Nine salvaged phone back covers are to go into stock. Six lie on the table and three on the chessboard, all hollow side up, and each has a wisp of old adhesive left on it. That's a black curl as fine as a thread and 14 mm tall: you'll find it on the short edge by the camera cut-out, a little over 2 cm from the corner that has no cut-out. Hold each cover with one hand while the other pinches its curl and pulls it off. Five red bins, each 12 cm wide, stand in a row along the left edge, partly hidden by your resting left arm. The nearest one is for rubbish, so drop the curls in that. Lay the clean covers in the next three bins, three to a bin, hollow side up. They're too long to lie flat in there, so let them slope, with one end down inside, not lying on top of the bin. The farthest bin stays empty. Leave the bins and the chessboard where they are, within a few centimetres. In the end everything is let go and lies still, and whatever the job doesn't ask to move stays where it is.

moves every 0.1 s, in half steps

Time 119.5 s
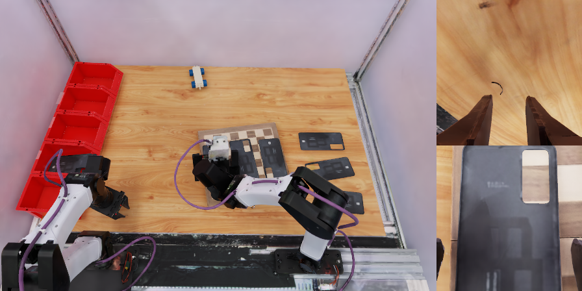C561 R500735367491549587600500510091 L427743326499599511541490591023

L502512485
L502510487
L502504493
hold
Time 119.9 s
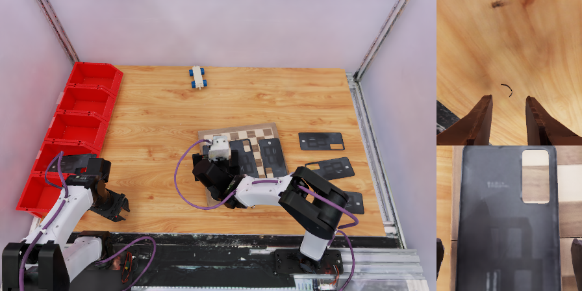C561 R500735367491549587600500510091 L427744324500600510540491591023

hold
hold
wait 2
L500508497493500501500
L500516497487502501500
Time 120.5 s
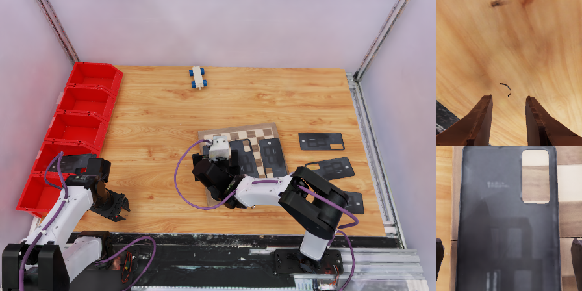C561 R500735367491549587600500510091 L427744324500600509540491591023

L501520499484500501500
L501518501484500501500
L501512504490500501500
L501506510
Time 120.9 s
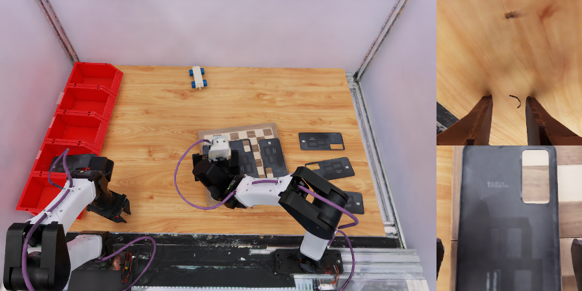C561 R500735367491549587600500510091 L427747323500600500539500592023

L500506508499502501500
L496508507498502504500
L496508507
L497508506
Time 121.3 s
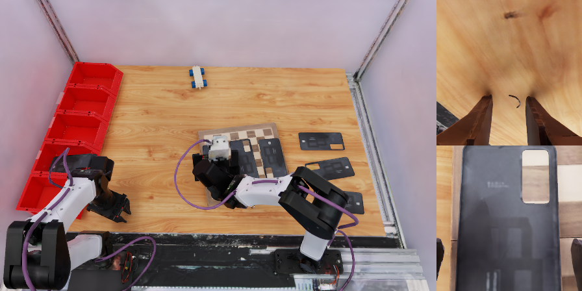C561 R500735367491549587600500510091 L427747323500600499539500592023

L497508506500502503476
L498508507500502503476
L496508501497502503485
L495508491493502504500
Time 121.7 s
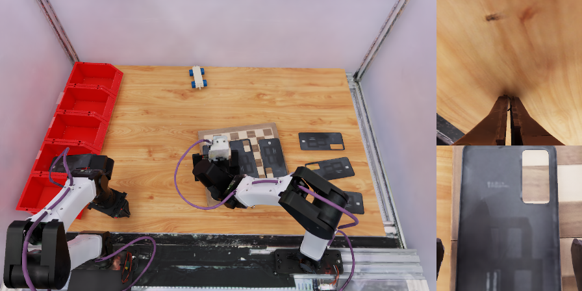C561 R500735367491549587600500510091 L428747325501600502539497592003

L493508490493502504500
L495508491494502505500
L496492493506502503498
L497474494518504502498
L499456493531506501498
L497442494540506501498
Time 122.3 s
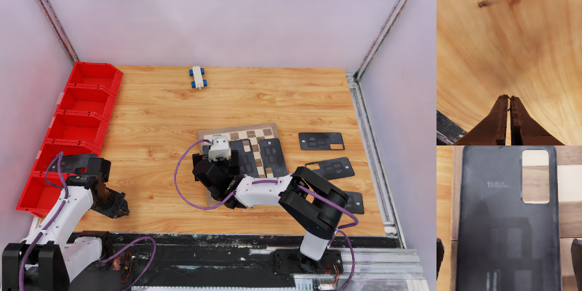C561 R500735367491549587600500510091 L428742326502599516539484591003

L499462487523506501498
L498486480504506502498
L498506477491506503498
L496510481489506502498
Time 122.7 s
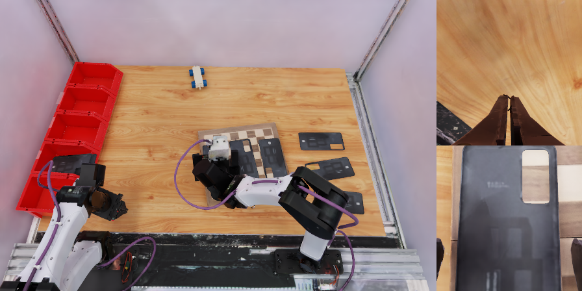C561 R500735367491549587600500510091 L428738326502597526539475589002

L496506487493506504498
L496504490494506503498
L496502493496504504498
L499502496
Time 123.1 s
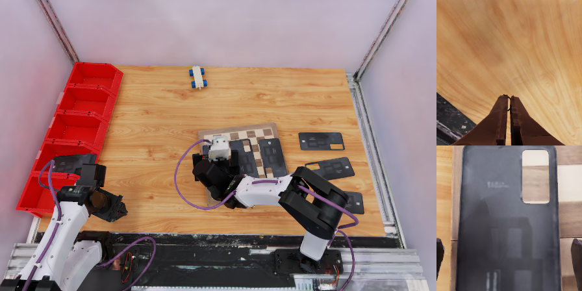C561 R500735367491549587600500510091 L428739324502597523541478589002

hold
hold
hold
hold
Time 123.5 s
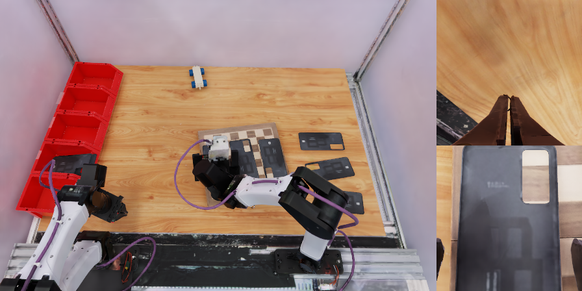C561 R500735367491549587600500510091 L428739324502597523542478588002

hold
hold
hold
hold
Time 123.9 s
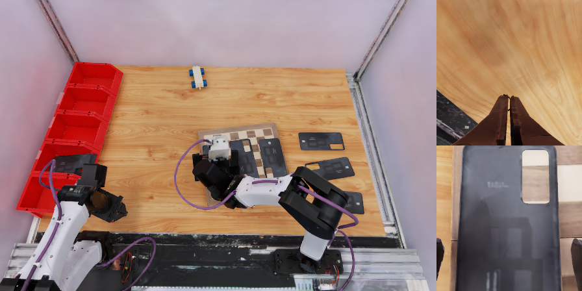C561 R500735367491549587600500510091 L427739324501597523542479588002

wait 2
L493486504501506501498
L484474507504514504498
L469452510508528509498
L457432518514538515498
L451422518515548516498
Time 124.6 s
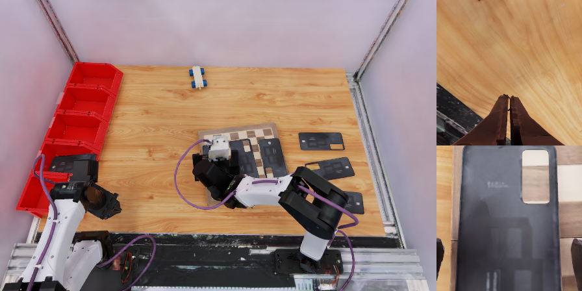C561 R500735367491549587600500510091 L423733326498597526551478583002

L451422513512556519498
L449430507511560520498
L447436508511562520498
L445448508511564517498
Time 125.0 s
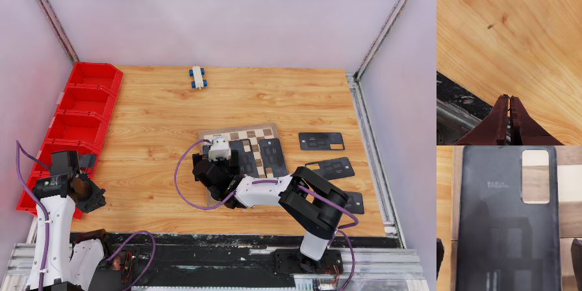C561 R500735367491549587600500510091 L414723328494594533570481569002

L442454514511566517498
L437464518514566517498
L434470523516568518498
L428478526519568518498
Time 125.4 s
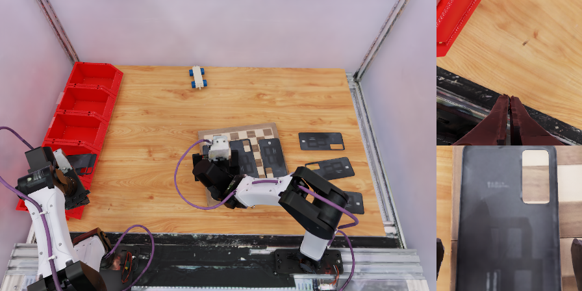C561 R500735367491549587600500510091 L403720327495594534586487550002

L424480533523570519498
L418482541528570521498
L415484547529572522498
L415500549530568524498
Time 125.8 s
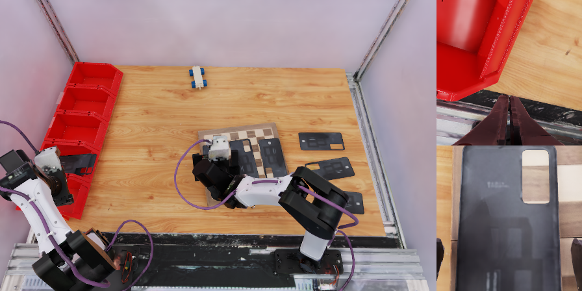C561 R500735367491549587600500510091 L391721328499593537596490526002

L421514547529562522498
L431520546529552519498
L449526539525540515498
L468532533521528511498
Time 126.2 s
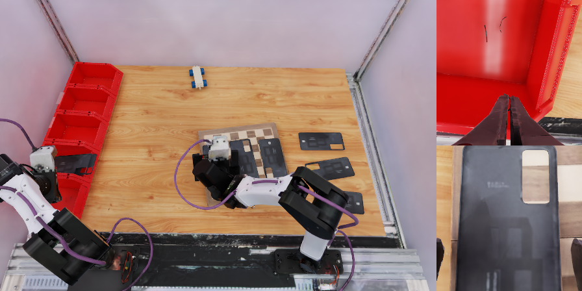C561 R500735367491549587600500510091 L382725331501590543600496505002

L481532526518520508498
L485526522518514505498
L485520522517510503498
L489514521515508502498
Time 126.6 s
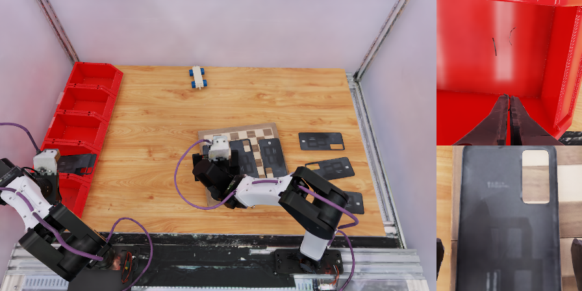C561 R500735367491549587600500510091 L380730332501589545600499499002

L494512520514506500498
L494512517513504499499
L495516515513504499499
L497518514511502498499
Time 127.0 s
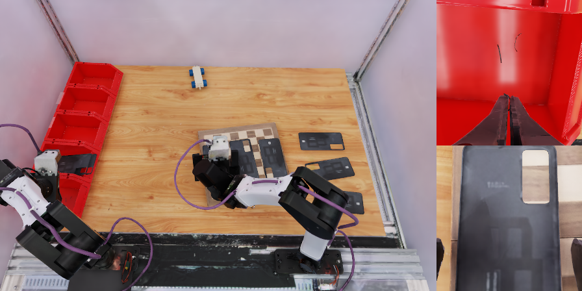C561 R500735367491549587600500510091 L379732333501589545600500498002

L500512514511502498526
L498504515513502499526
L498500515513502499523
L501500513511502498500
